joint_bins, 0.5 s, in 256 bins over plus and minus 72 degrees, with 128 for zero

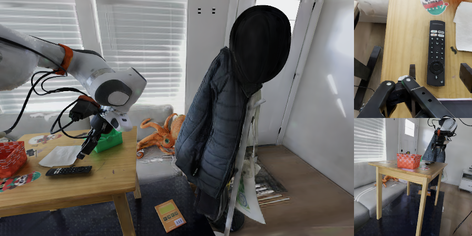R joints -7 8 -17 -104 33 87 44, 510 -67 109, -13 63 -77, 97 26 5, 62. Camera 0 -419 463, 92 2 -39, 3 -100 1

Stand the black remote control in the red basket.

127 131 127 132 131 127 134 183
